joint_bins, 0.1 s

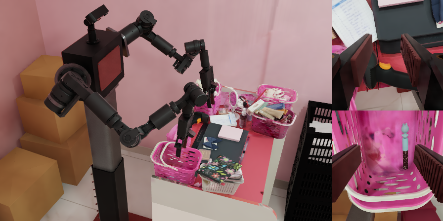R joints -36 67 78 -81 52 123 49, 477 -200 178, -10 1 -100, -6 -100 0, 64. L joints 32 77 -65 -93 -42 116 -54, 510 249 179, 21 -4 -98, -16 -99 1, 35. Camera 869 -1471 1321, -29 77 -56, 94 35 0

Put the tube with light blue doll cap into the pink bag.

126 126 128 127 129 127 126 190 128 128 128 128 128 128 128 109
